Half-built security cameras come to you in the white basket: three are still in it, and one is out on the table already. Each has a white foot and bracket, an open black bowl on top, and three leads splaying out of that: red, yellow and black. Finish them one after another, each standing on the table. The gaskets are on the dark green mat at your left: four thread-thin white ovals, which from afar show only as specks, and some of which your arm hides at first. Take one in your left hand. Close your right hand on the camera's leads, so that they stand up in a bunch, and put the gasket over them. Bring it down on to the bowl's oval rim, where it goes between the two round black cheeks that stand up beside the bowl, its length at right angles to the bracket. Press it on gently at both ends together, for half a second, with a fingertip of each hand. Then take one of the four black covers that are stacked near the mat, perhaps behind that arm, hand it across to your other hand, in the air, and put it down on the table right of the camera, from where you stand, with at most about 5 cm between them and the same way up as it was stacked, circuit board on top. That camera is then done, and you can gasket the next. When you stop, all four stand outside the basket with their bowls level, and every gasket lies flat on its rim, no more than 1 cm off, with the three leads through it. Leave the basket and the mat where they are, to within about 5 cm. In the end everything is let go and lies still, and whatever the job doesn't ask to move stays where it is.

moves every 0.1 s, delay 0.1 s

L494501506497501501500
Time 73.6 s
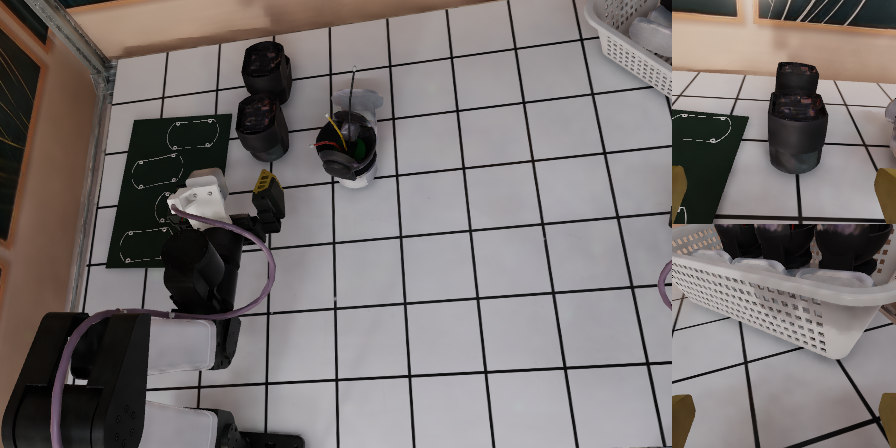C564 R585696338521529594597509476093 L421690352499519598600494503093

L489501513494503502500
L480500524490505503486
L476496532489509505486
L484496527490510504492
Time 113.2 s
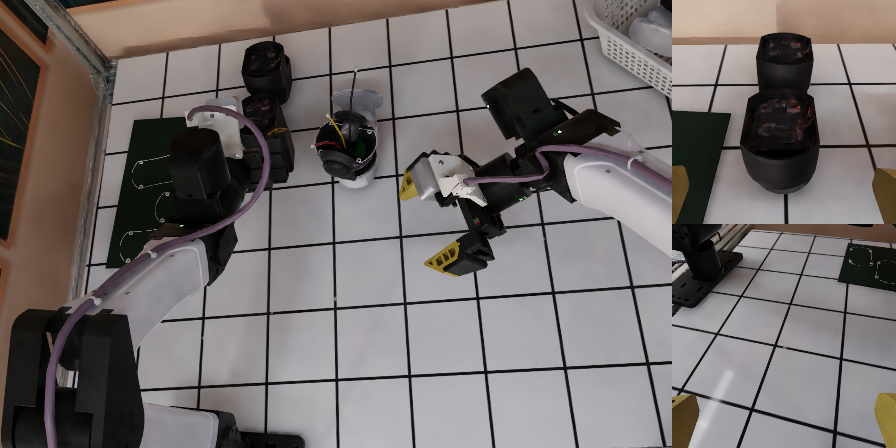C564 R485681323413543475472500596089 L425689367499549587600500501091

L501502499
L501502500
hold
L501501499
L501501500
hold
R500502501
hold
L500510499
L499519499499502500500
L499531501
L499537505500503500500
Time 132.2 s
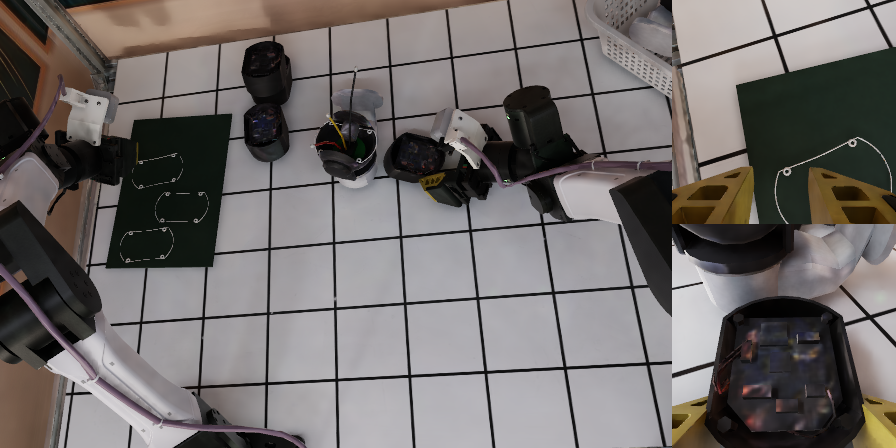C564 R488712363414542530532499595060 L369701375511576564596507474025

R501502499 L487505501498496501500
R500502499 L489505500498497500500
R500502499 L493503498
R500502499 L497502498
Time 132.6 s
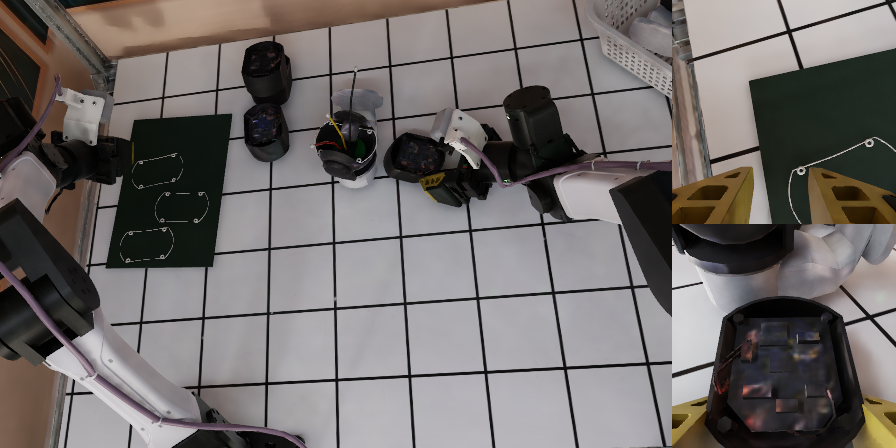C564 R488712363414542530532499595060 L366702376509577563597508476025

R500502499 L501502498
R501502499 L502501499
R501502499 L502501499
R500502499 L502501500
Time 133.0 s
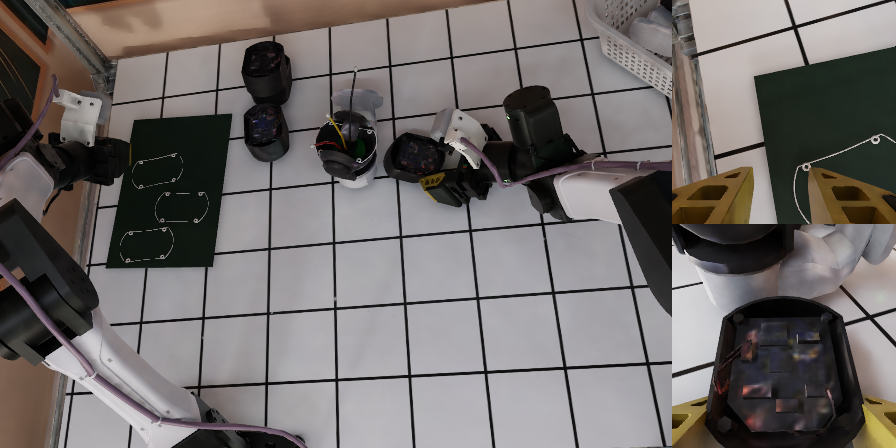C564 R488712363414542530532499595060 L366702375509577563597508477025

R500502499 L502501500
R500502499
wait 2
R500502499499500500526 L502507499499500499500
R501502499499500500526 L502514497497500498500
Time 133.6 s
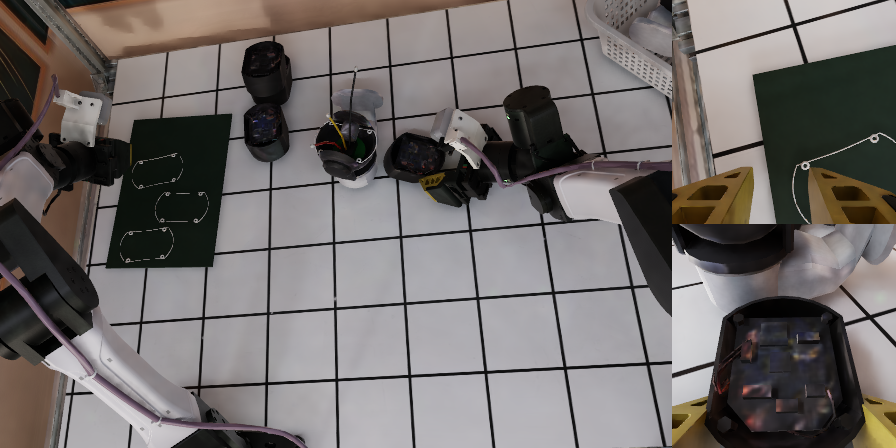C564 R488712363414542530533499595062 L366702375509577563597507477025

R500500499499500500519 L503520496496499497500
R499495500 L503523494496499497500
R499495500 L503523494496499497500
R500495500 L504523494496500497500
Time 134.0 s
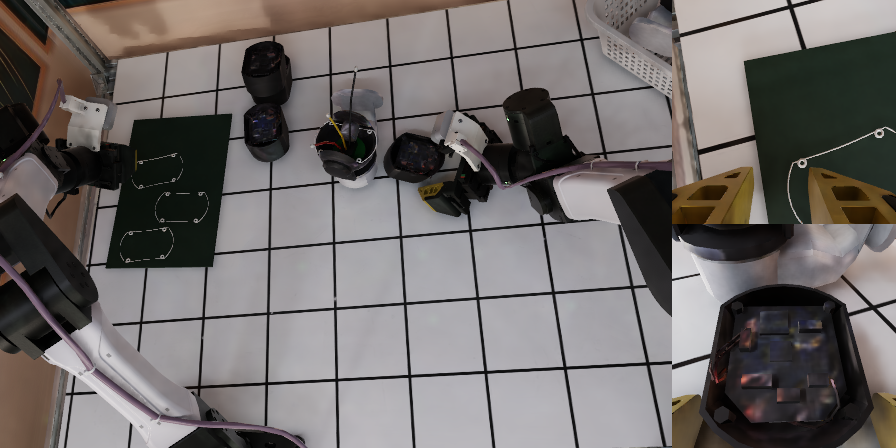C564 R489714363415543530533500594084 L366707374511579560597504477025

R500488500501500501500 L504522494496500498500
R499481500503500502500 L504520494496500498500
R499466500505500503500 L503517495497500498500
R500452500508500504500 L503516495497500499500
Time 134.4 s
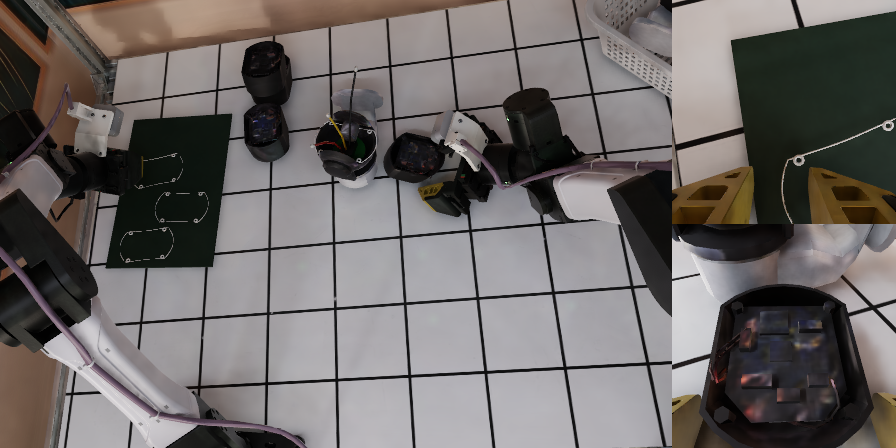C564 R489714363415543530533500594084 L367712374512581557597501477025

R500451500508500504500 L503513495
R514452502510503500500 L503509496
R528461502509506496500 L502506496
R536469501508507493500 L502506496
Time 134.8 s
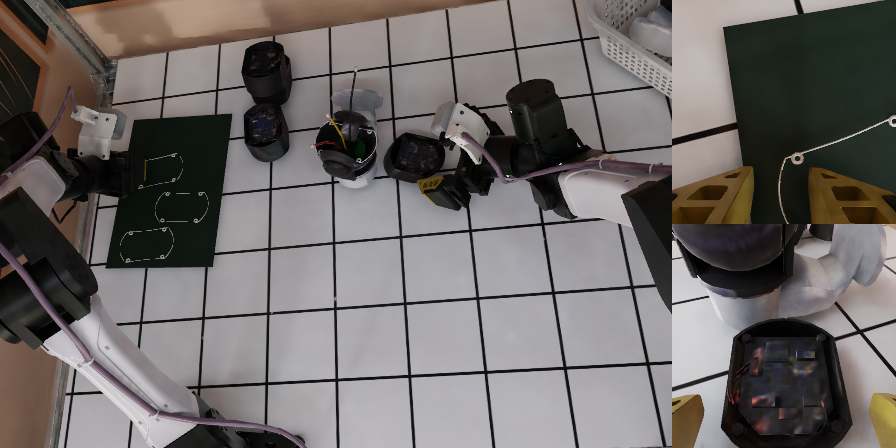C564 R490706362415542532534497594084 L367714373513582556597500477025

R543471503508508491491 L502506496
R545471503508508489491 L503506496
R547472501508509488494 L503506496
R533476500507506491500 L502504497
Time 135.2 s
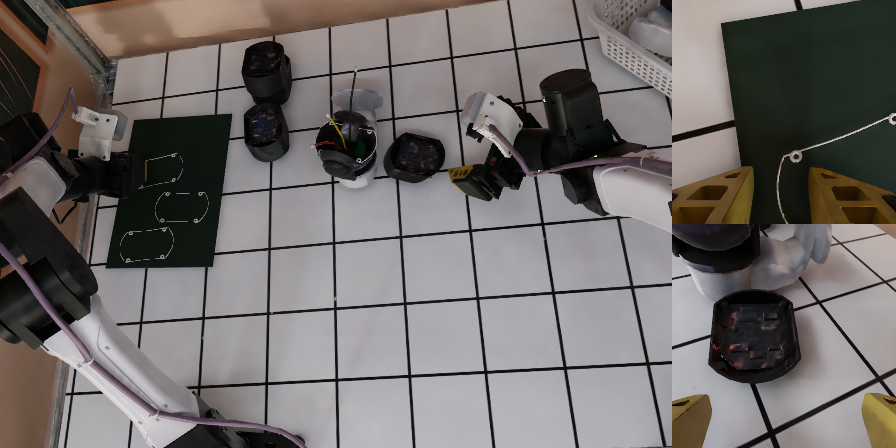C564 R503702363423549540541491591076 L367714373513582556597500478025

R534478499506506491494 L501503498
R537479499505506490494 L500503498
R545478498505507488500 L500503498
R536476500506505491500 L501503498
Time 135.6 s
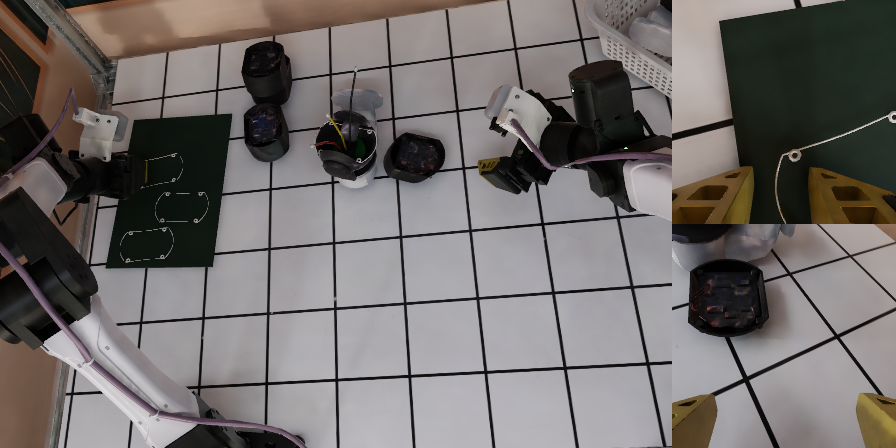C564 R513700364431556546547486587070 L367715373513582556597500477025

R535476499506505490494 L501503498
R536479497504505489494 L501503498
R543478497503506488500 L500503498
R535478499504505491500 L500503498
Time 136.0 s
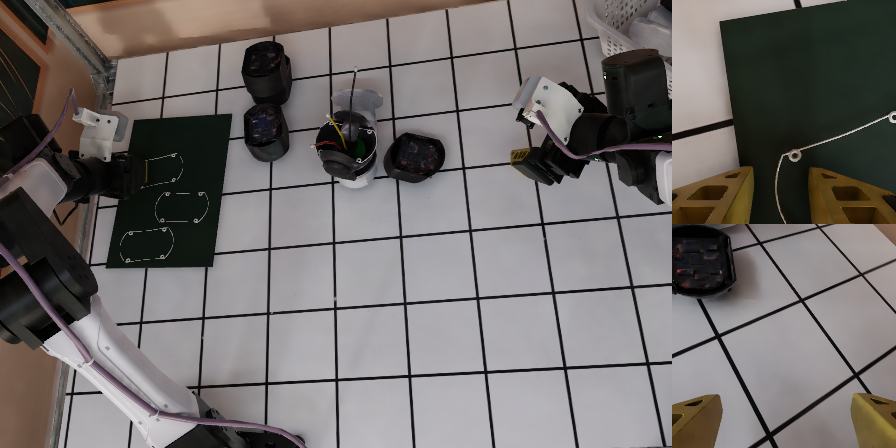C564 R525697364440563550550481584065 L367715373513582556597500477025

R536476500504505491494 L501503498
R537475500504504490494 L501503498
R543471501504505489500 L501503498
R534468504506504491500 L500503498
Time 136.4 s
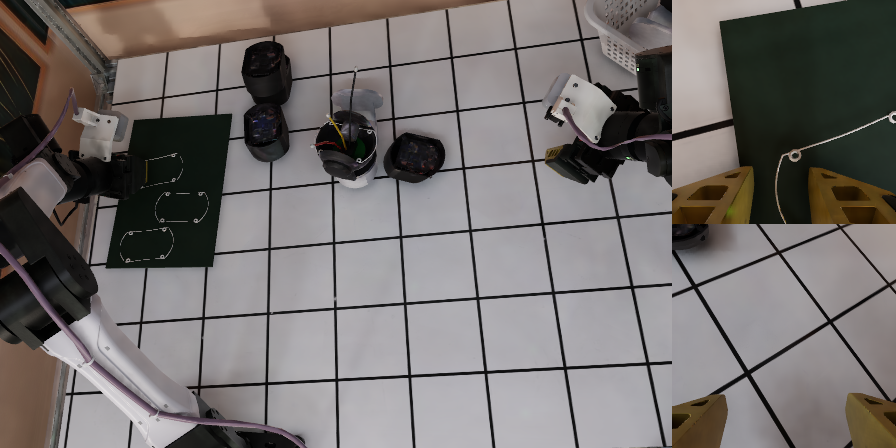C564 R536698363450570551553479582059 L367715373513582556597500477025

R534466505506504491494 L500503498
R535468503504504490494 L500503498
R543469502503504489500 L500503498
R535470502504504492500 L501503498
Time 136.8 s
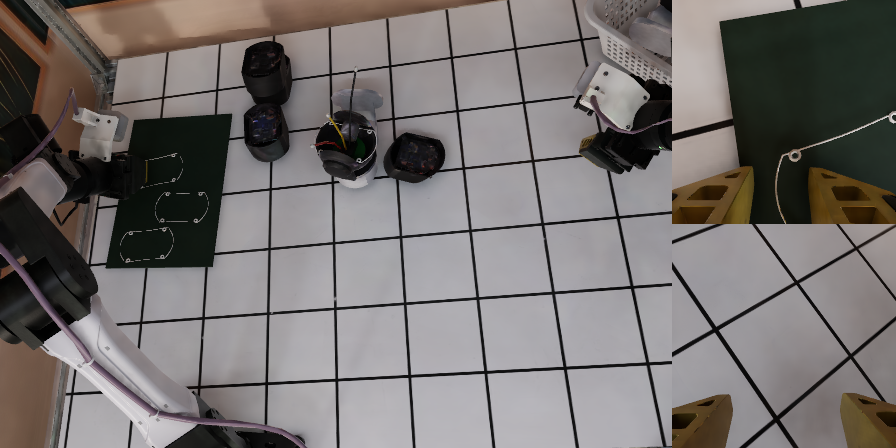C564 R547695364459575552556475579054 L367715373513582556597500477025

R536470501503504491494 L501503498
R536471500502503491494 L501503498
R542468502501504490500 L500503498
R534472501502503492500 L500503498
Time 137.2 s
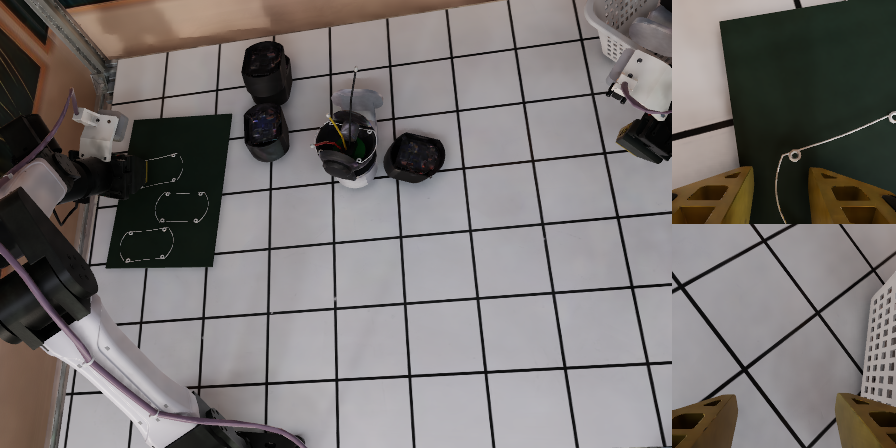C564 R559692364468580552558473577049 L367715373513582556597500477025

R535476499500503492494 L500503498
R535481497498503492494 L500503498
R542479499497504491500 L500503498
R535484500498503492500 L500503498
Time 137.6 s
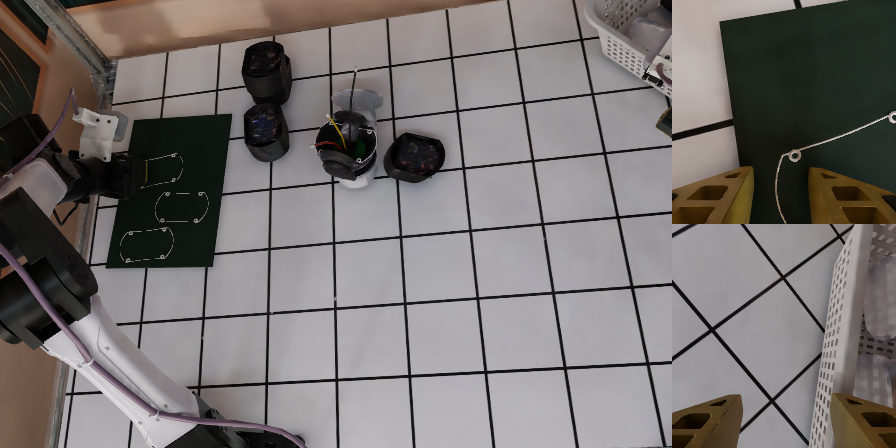C564 R570686365477583551560470575043 L367715373513582556597500477025

R534491498495503493494 L501503498
R535495495493502493494 L501503498
R542492497492503493500 L501503498
R535492497495503494500 L500503498
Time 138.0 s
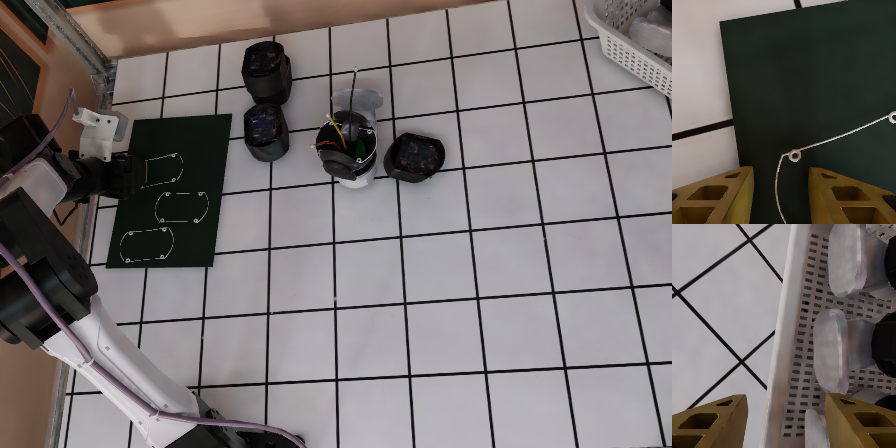C564 R582683365485586548561470573038 L367715373513582556597500477025

R531492495494502494495 L500503498
R525494494494501495495 L500503498
R525493497494501496500 L501503498
R525494496495502496500 L501503498
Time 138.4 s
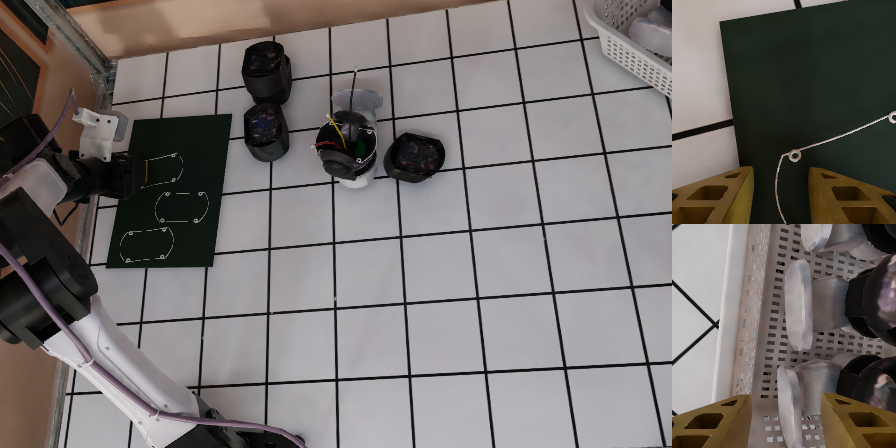C564 R591681366491589544562471573034 L367715373513582556597500477025

R521495496496502497500 L500503498
R516496496497501498500 L500503498
R512496497497500498500 L500503498
R512495498498500498500 L501503498
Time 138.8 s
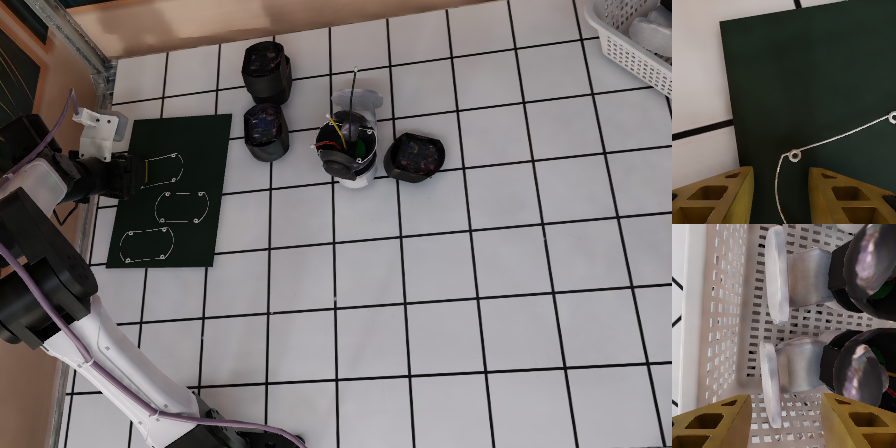C564 R598680365495591541563472572034 L367715373513582556597500477025

R512495499 L500503498
R512495499498500498500 L500503498
R513495499 L500503498
R511495499 L501503498
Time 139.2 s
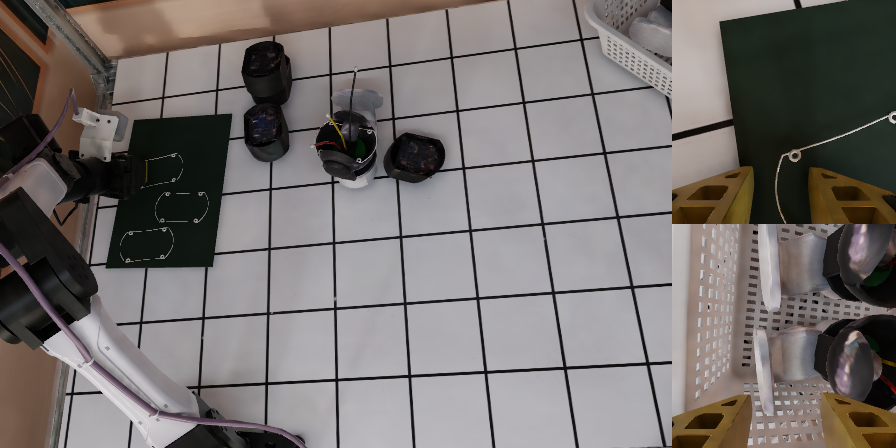C564 R601680365496592539563472572034 L367715373513582556597500477025

R507497498 L501503498
R505497498 L500503498
R503497500 L500503498
R503496500 L500503498
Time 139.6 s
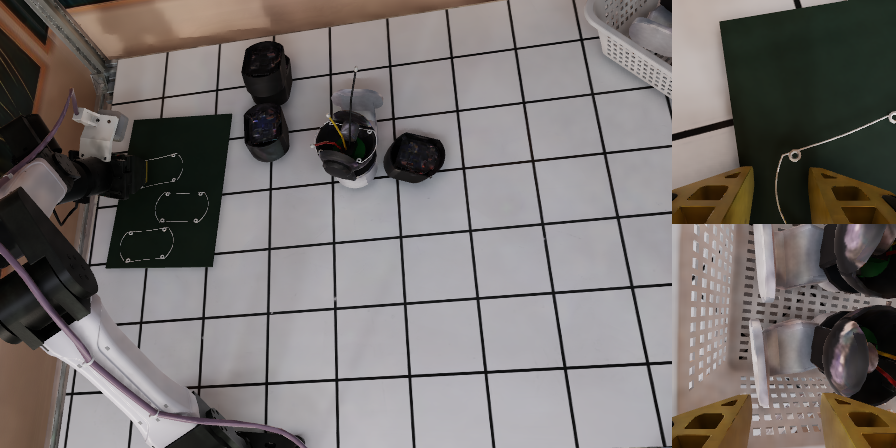C564 R602680365496593537564473572034 L367715373513582556597500477025

R503496501 L501503498
R503497501 L501503498
R503497501 L500503498
L500503498
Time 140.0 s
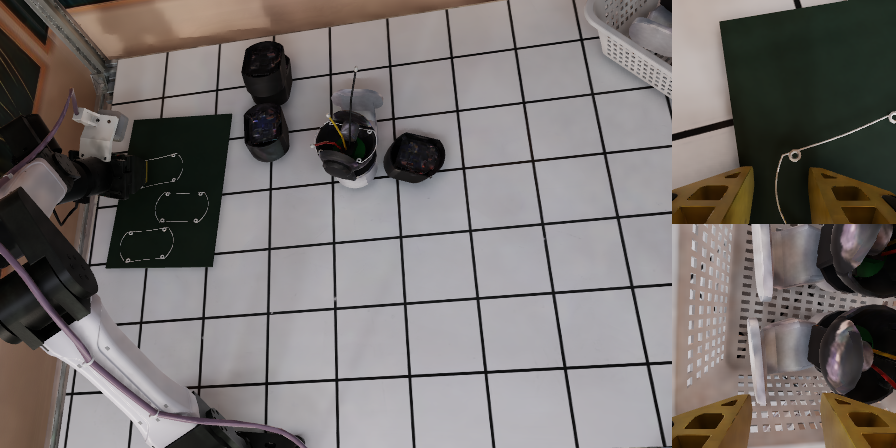C564 R603679365497592538563472573034 L367715373513582556597500477025

L500503498
L501503498
L500503498
L500503498
L500503498
R499507499498500500500 L501503498499500499475
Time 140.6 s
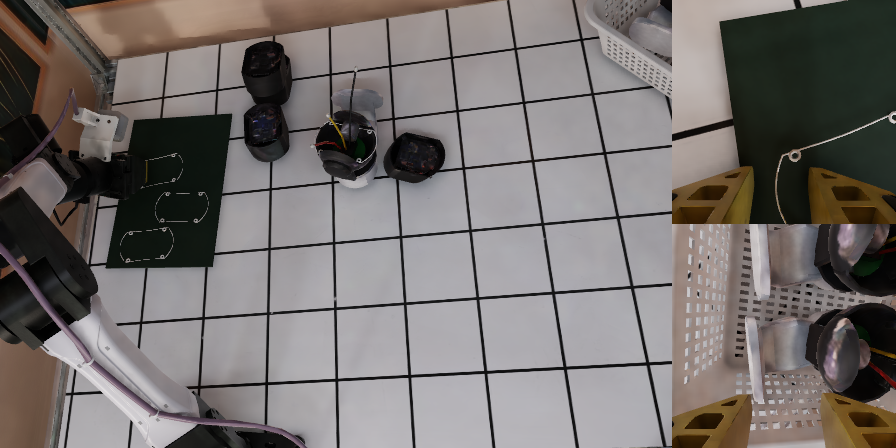C564 R603679365497592538563472573034 L367715373513582556597500477025

R498513499497499501500 L501503498499500499475
R497518499495498501500 L500503498499500500491
R496521498494497501500 L500503498
R496526498493497502500 L500503498
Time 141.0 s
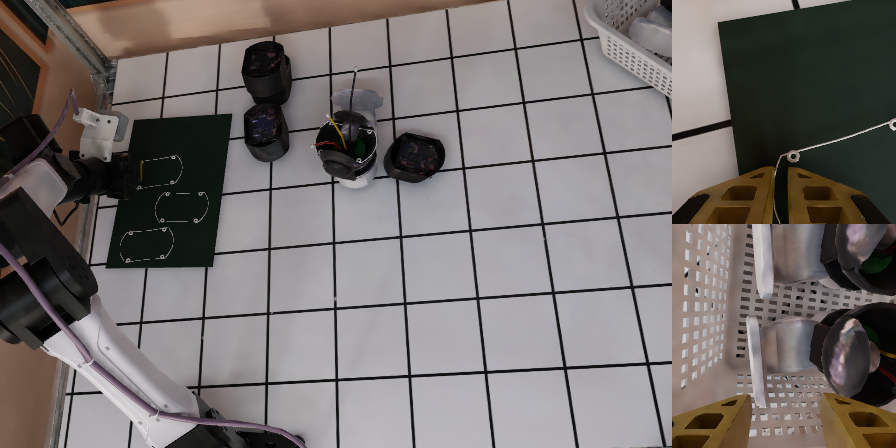C564 R603682365496593536563475574034 L367715373513582556597500477004

R496528498493498502500 L500503498
R496530498493498503500 L500496500500500501497
R496530497493499503500 L499489501502500501497
R496527497493499503500 L498480502504500503497
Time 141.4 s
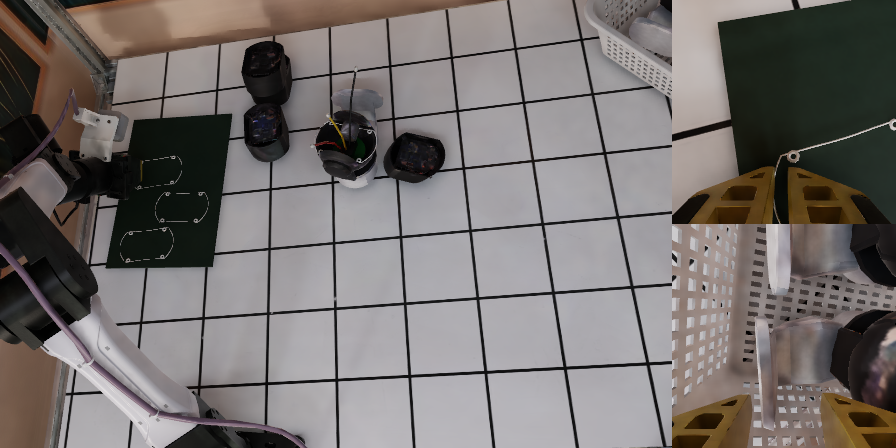C564 R603690365494596529562481576034 L367715373513582556597500477004

R496522497494499502500 L497474503505499503497
R496517497496499502500 L497470504506500504497
R496509498 L497465504506500504497
R496504498 L497461506507500505497
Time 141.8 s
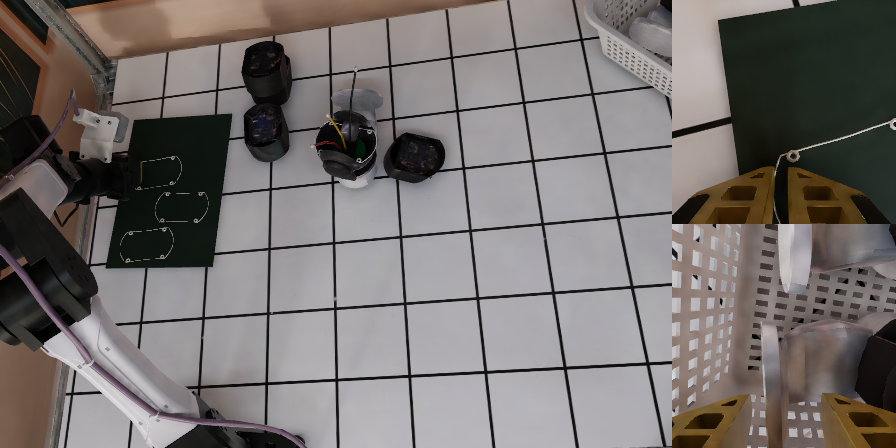C564 R603697365492597524562486577034 L367714372513582556597500478004

R496504498 L497459507508500504497
R496504498 L498458507508500504497
R496504498 L498460506508501504497
R496504498 L499461506508501503497
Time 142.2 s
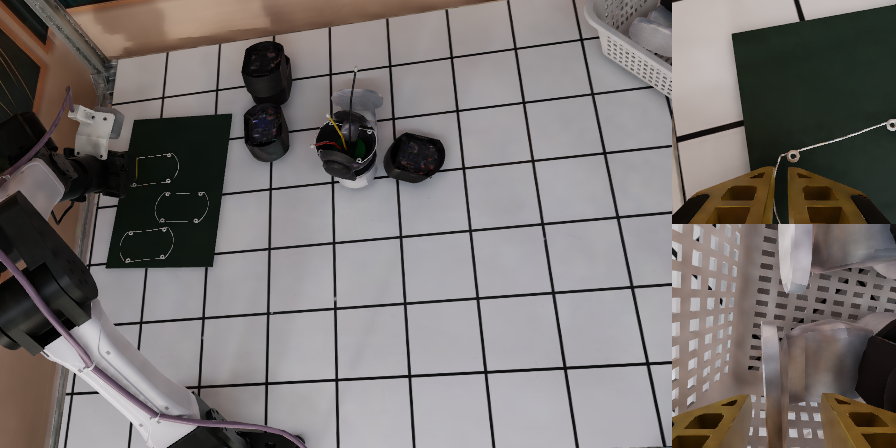C564 R603697365492597524562486577034 L366711373510581558598503478004

R496504498 L498462506508501503497
R497504498 L499463506508501503497
R497503498 L500465506507501503497
R498501499 L500467505507501502497
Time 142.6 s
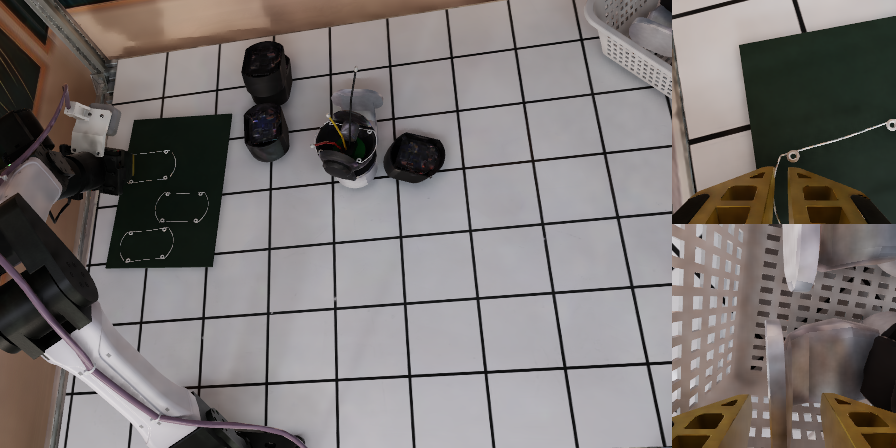C564 R603697364492597523562487577034 L366709373509580559598505478004

L500469505507501502497
R500498501 L499469505506501502497
R500498501 L500469505506501502497
R500498501 L500468506507501502497
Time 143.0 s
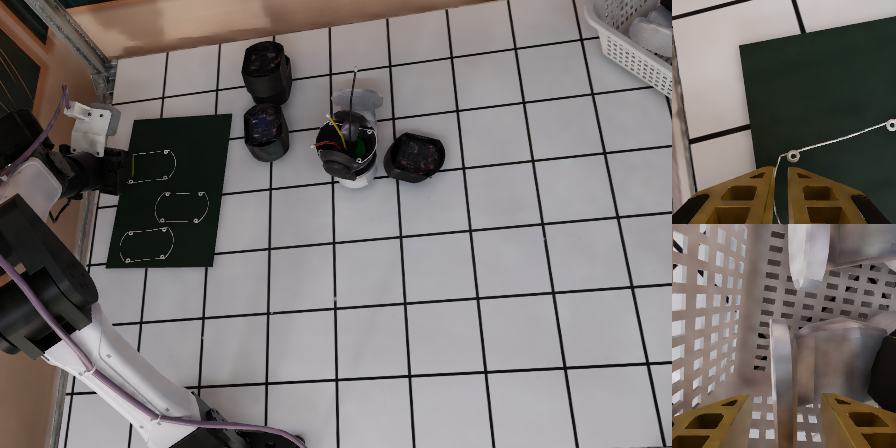C564 R603698364492597522562488578034 L366708373509580559598505478004

R499498502 L500471506506501502497
R499498501 L500479505505501501497
R499498501 L501490504
R500498501 L501497503
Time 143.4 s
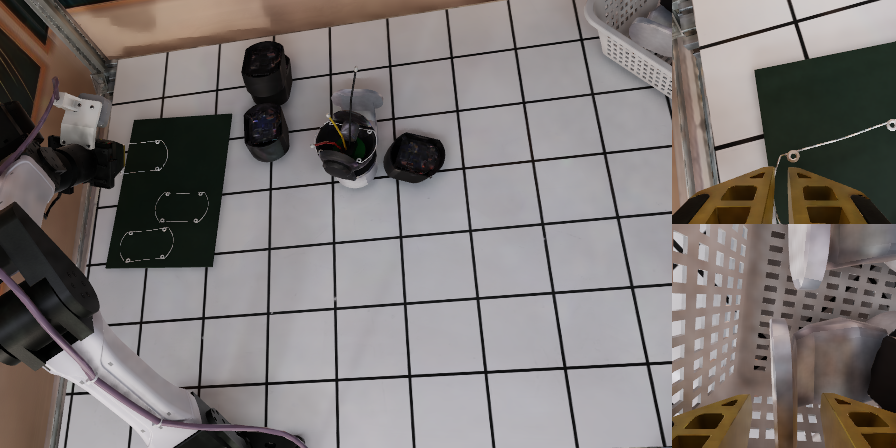C564 R603698364492597522562488578034 L366701374507577563597509479004

L501498503
L500498503
L500499503
hold
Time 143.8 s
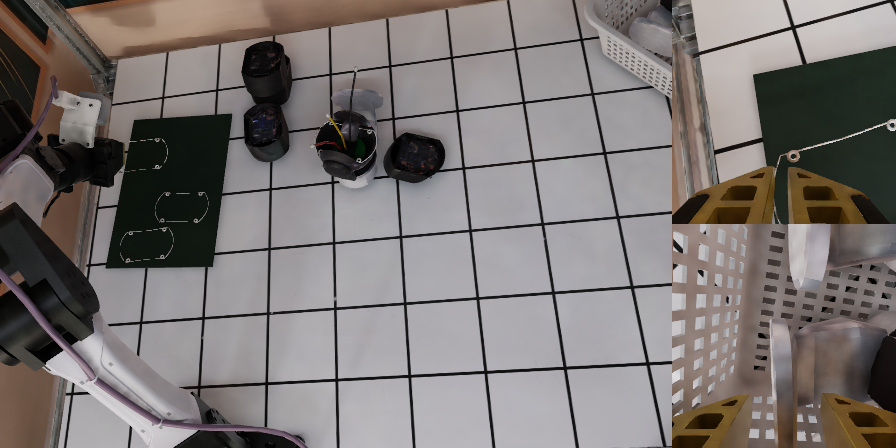C564 R603698364492597522562488578034 L366700374508577564597508478004

L500502500
L500503500
L500503500
L500503500
L499503500
L499502500
L499502500
L500502500
R500499501500500500466 L500502500
R500499501500500500466 L500502500
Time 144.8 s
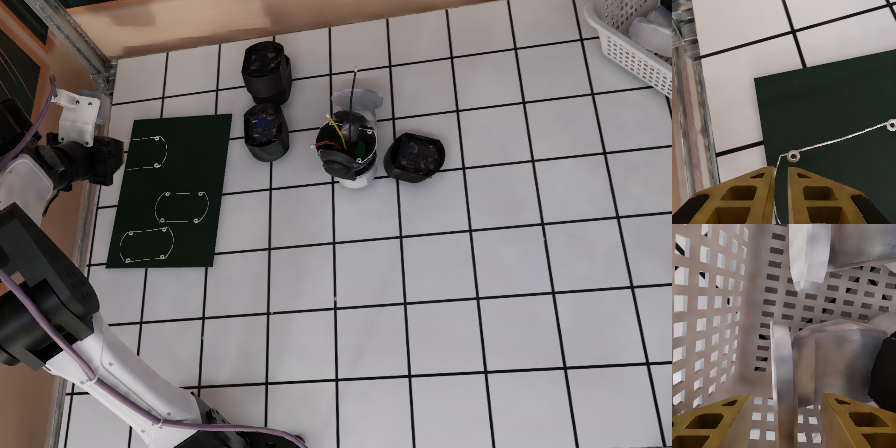C564 R602698364491597522562488578024 L366700374508576564597508478004

R500494501501500499487 L500502500
R501488502503500499489 L500502500
R501479502505500498489 L500502500
R502470503507500497489 L500502500
R501460502506500498490 L500502500
R501450501506500498490 L499502500
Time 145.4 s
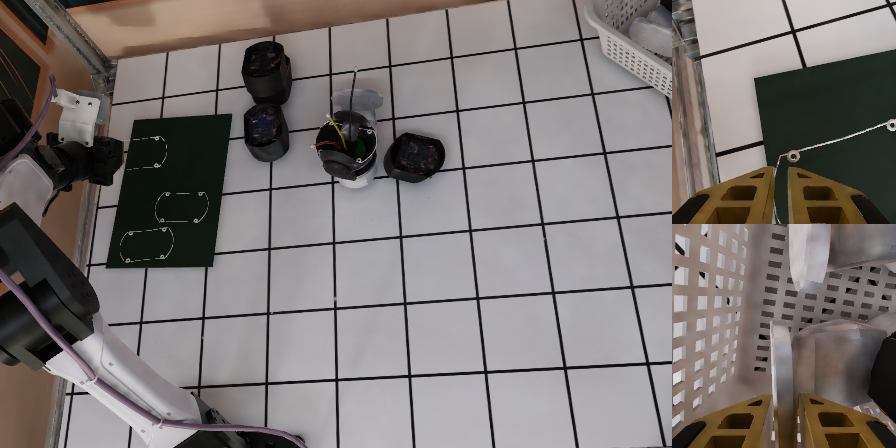C564 R602698364491597522562488578012 L366700374508576564597508478004

R501437503507500498490 L500502500
R501431505509500498490 L500502500
R501429504510500497490
R499433500509500498490
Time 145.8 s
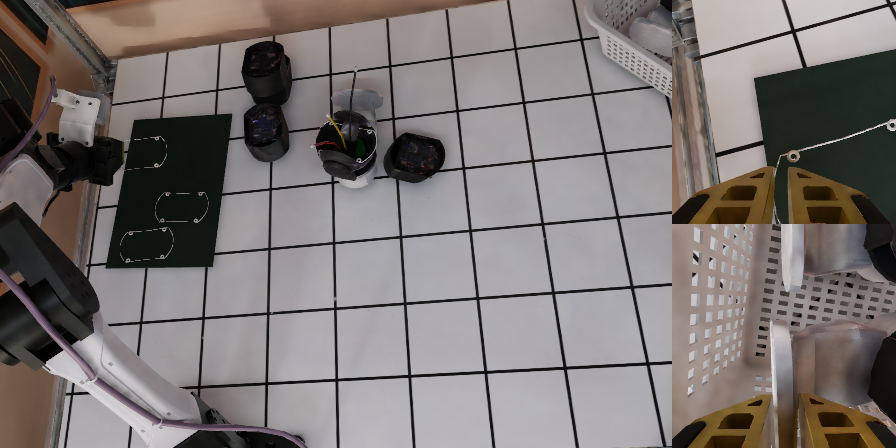C564 R602686364492597524562486577012 L366700374508576564597508478004

R498441497508500498490
R498446497508500498490
R499462498506500498490
R499474499504500499490
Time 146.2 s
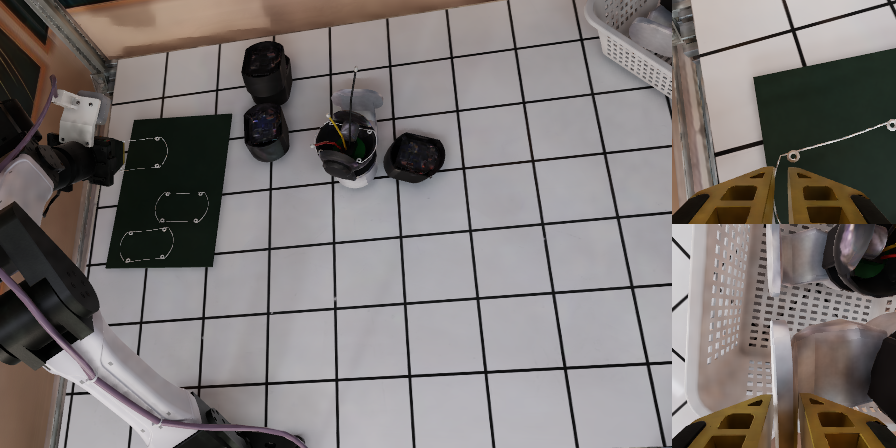C564 R602671364493595530562480576012 L366701374508577564597508478004

R500484501503500499490
R500488502503500499490
R501491505504500499490
R502491506504500499490
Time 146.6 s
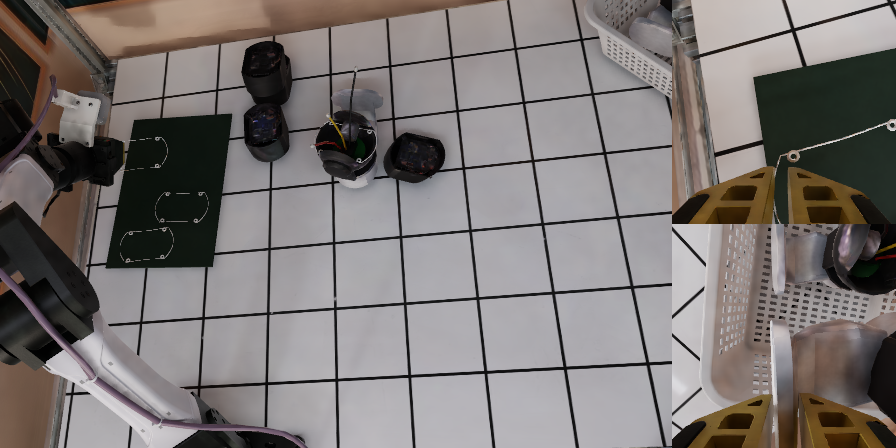C564 R602668362493595530562481576012 L366701374508577564597508478004

R502491507505500498490
R502493506504500499490
R502497504
R502498504
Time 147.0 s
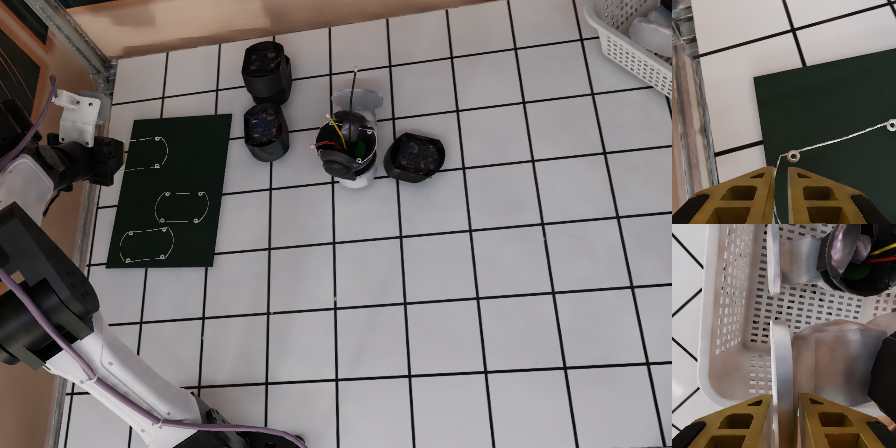C564 R602666363493595531561479576012 L366701374508577564597508478004

R502498504
R501499504
R502499504
R502499503
R501499503
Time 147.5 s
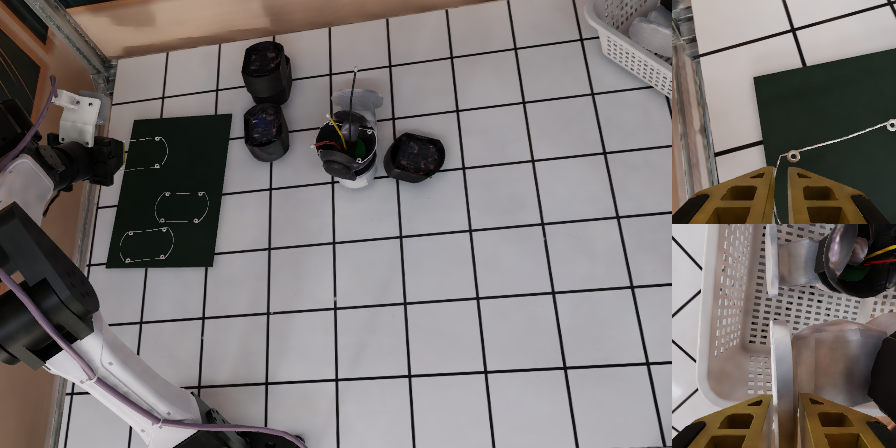C564 R602666363493594532561478576012 L366701374508577564597508478004

R501500502
hold
hold
hold
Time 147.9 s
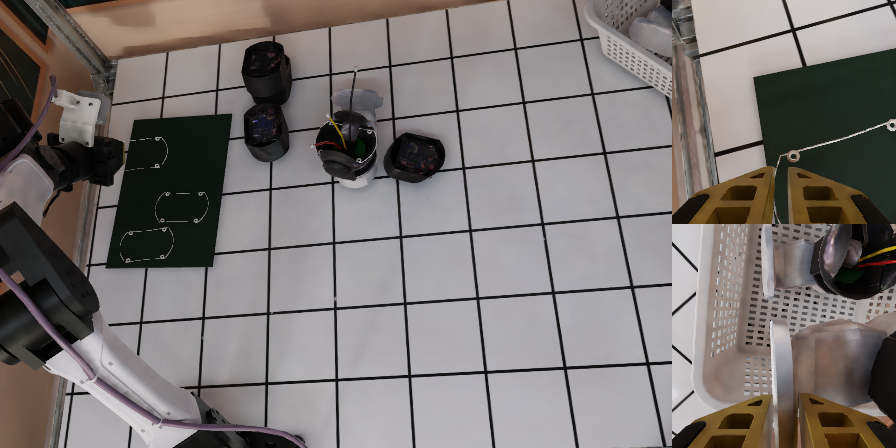C564 R602666364494594533561477576012 L366701374508577564597508478004

hold
R493501495500499500490
R486502490499498500490
R474503481499496500490
R465494473500495500490
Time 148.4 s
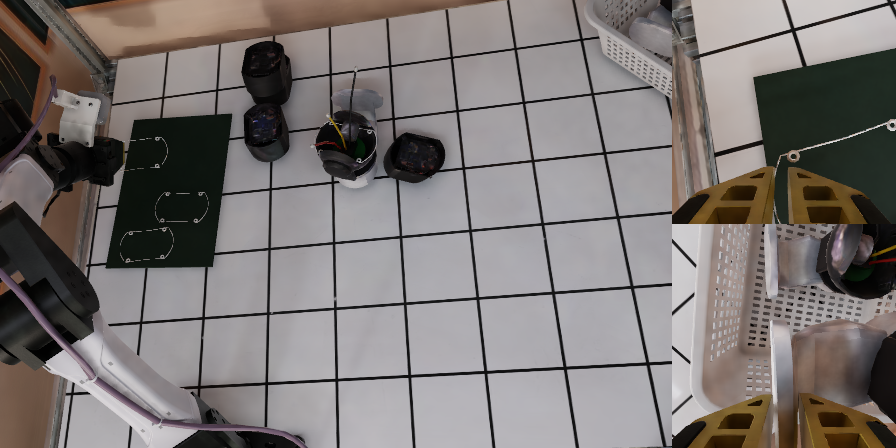C564 R601670363492595530561481577012 L366701374508577564597508478004

R461483473504495498490
R460479475506495498490
R462484475505496498490
R462492472503496499490
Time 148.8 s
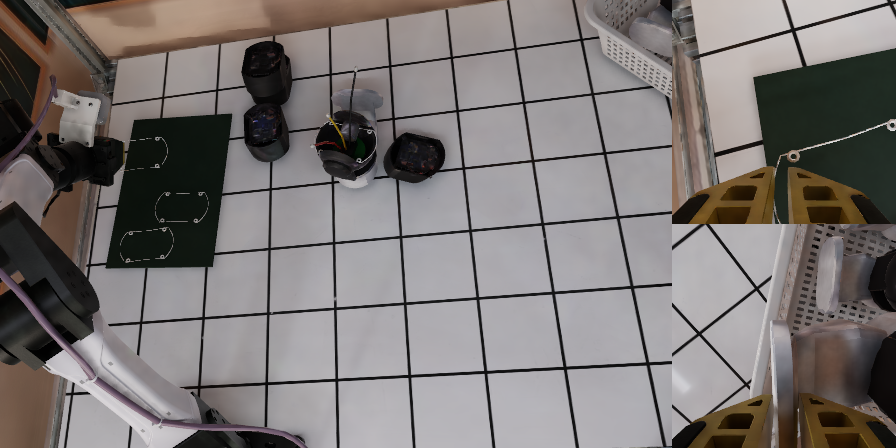C564 R590670355490595529556481581012 L366701374508577564597508478004

R473495478
R473496477501498499490
R472495476501498499490
R466497470501497499490
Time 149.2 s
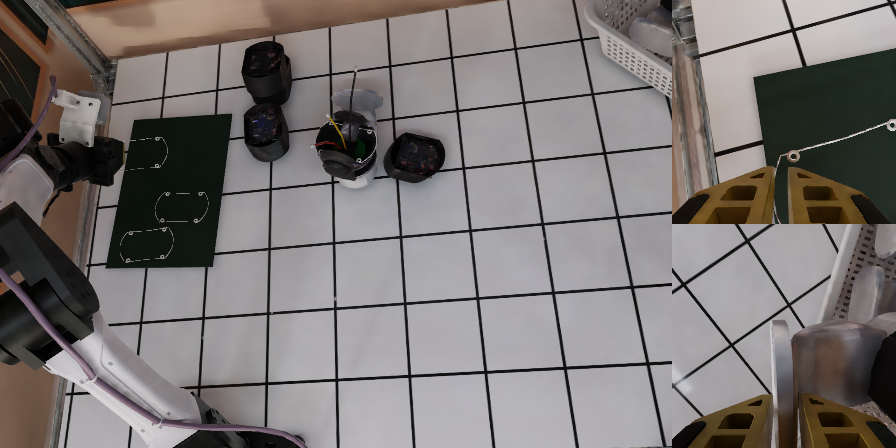C564 R580671349488595528552482584012 L366701374508577564597508478004

R472494475
R473495475501498498490
R474496474501499498490
R469501468499498498490
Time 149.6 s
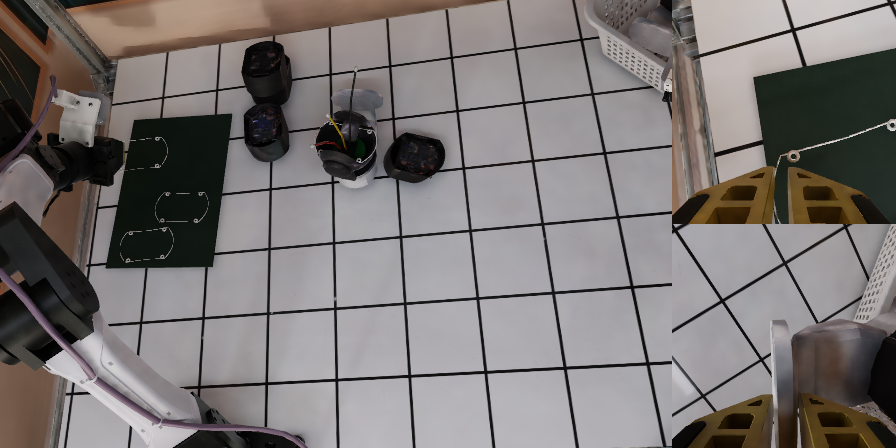C564 R569671343485595528547482586012 L366701374508577564597508478004

R476499473
R477499474500499497490
R477500473500500497490
R473503467499499496490
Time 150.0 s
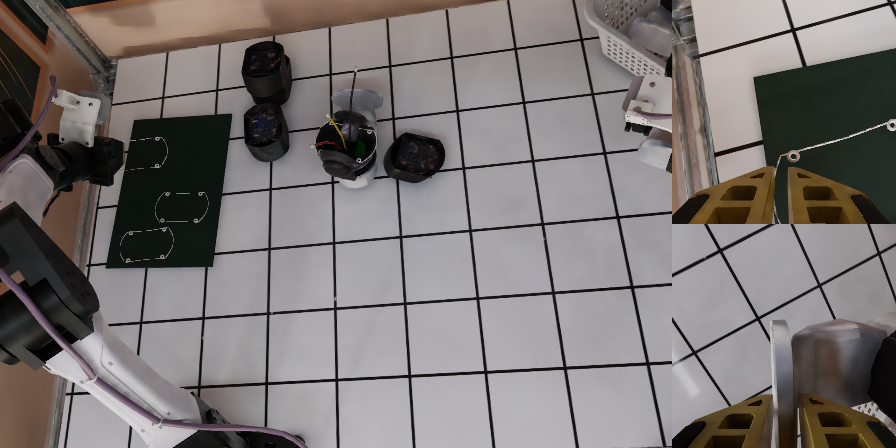C564 R559671336483595526542483589012 L366701374508577564597508478004

R479501473499500496490
R480501476500500497490
R479503476500501496490
R474505472500500496490
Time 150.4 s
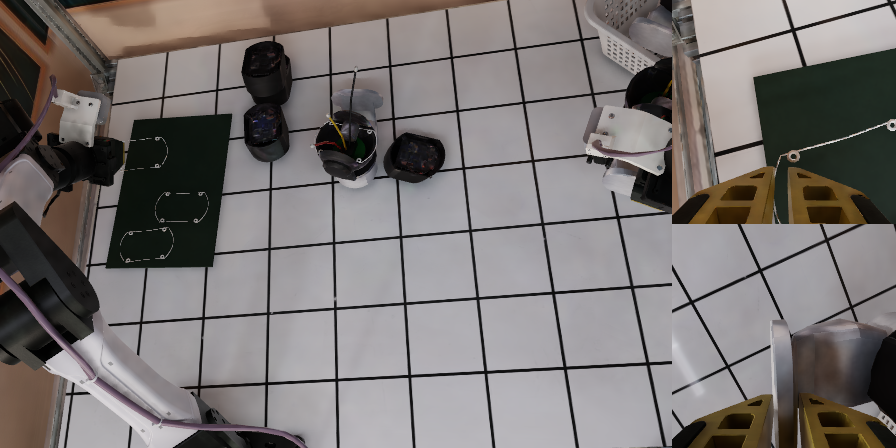C564 R549672329481595524538485591012 L366701374508577564597508478004

R479503476500500496490
R480502480500500497490
R479504482501501496490
R473507479500500496490
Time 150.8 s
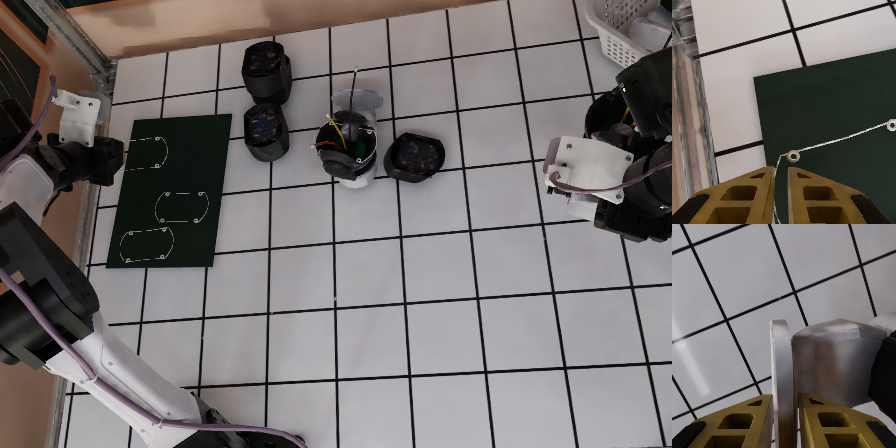C564 R538673323480596522533486593012 L366701374508577564597508478004

R479506481500500496490
R480505484501501496490
R479506487501501496490
R473509486501501495490
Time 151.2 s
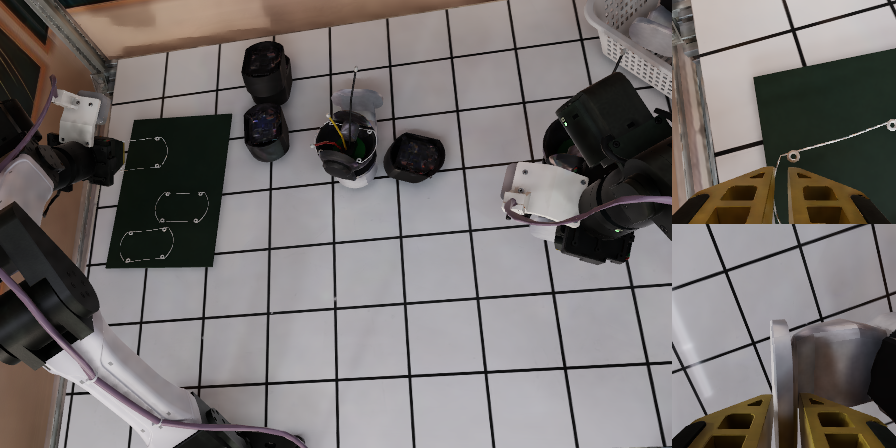C564 R528674318479596520529487595012 L366701374508577564597508478004

R480510488500500495490
R479513492500501495490
R478514495500501494490
R470514495500500494490
